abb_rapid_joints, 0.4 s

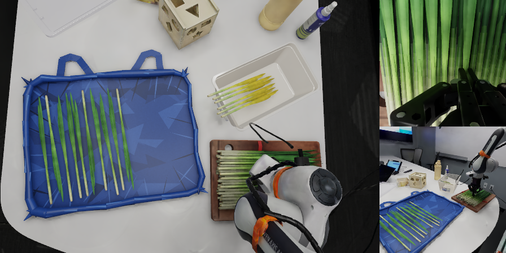R joints -20 8 2 -153 0 158 -109, 384 -127 65, -5 1 -100, -100 -1 5, 6. Camera 435 198 853, 17 -15 -97, -1 -99 15
MoveAbsJ [-20.1,7.8,2.3,-152.8,0.4,158.3,-109.3], vmax, fine, tool0;
g_MoveTo 6.3;

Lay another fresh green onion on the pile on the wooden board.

MoveAbsJ [-20.5,7.4,2.6,-153.3,1.8,160.7,-110.4], vmax, fine, tool0;
g_MoveTo 0.1;
